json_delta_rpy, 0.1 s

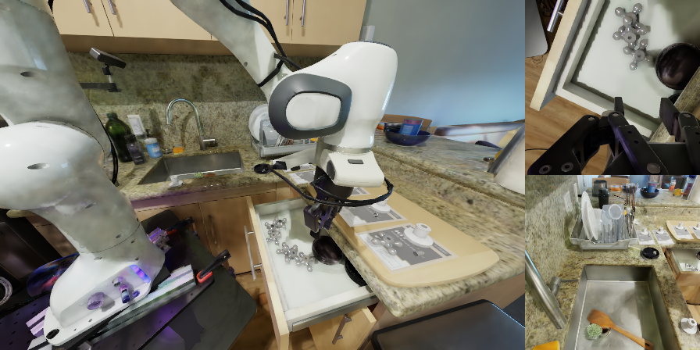R 337 -357 242, -1 4 -100, 99 -17 -1, 40. Camera 41 -440 534, 66 60 -46, 66 -75 -2

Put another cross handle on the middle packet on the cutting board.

{"arm": {"position": {"x": 2.0, "y": -1.6, "z": -14.3}, "rotation": {"roll": -0.2, "pitch": 0.1, "yaw": -3.3}}}
